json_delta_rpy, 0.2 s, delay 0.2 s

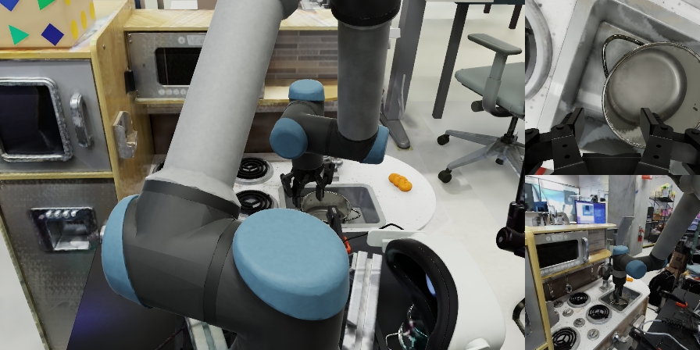R 594 -108 38, 3 -8 -100, 38 -92 9, 52. Camera -354 47 726, 84 -4 -55, -3 -100 1

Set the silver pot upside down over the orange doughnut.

{"arm": {"position": {"x": 0.3, "y": 1.0, "z": -15.9}, "rotation": {"roll": 0.0, "pitch": 0.0, "yaw": -0.2}, "grip": 0.33}}
